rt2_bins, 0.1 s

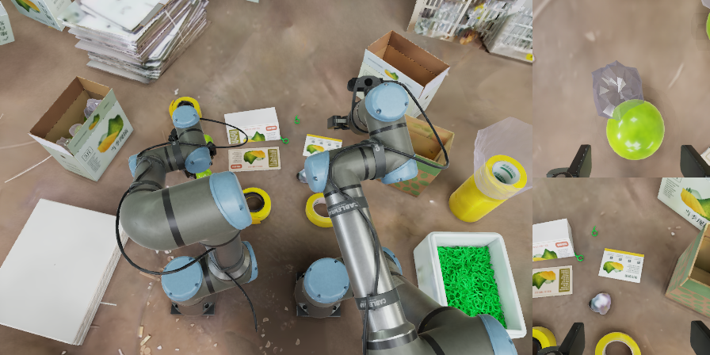R 371 -266 421, 46 -1 -89, 0 -100 1, 87. L 421 206 80, 0 0 -100, 73 -68 0, 72. Camera -231 -43 1269, 46 1 -89, 1 -100 -1

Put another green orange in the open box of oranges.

0 128 128 128 128 128 128 0 128 127 124 128 128 128 23
